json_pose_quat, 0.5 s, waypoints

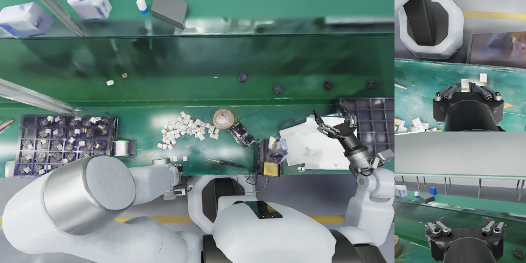R 420 -318 251, 93 27 -25, 28 -96 0, 90. L 211 281 36, 1 0 -100, -6 100 0, 18. Camera 280 170 931, 11 -1 -99, -6 -100 0
{"right": {"position": [0.420, -0.318, 0.251], "rotation": [0.084, -0.783, -0.113, -0.605], "gripper": 0.090}, "left": {"position": [0.211, 0.281, 0.036], "rotation": [0.005, -0.030, 1.000, -0.002], "gripper": 0.018}}

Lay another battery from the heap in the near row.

{"left": {"position": [0.201, 0.283, 0.016], "rotation": [-0.002, 0.001, 1.000, -0.001], "gripper": 0.005}}
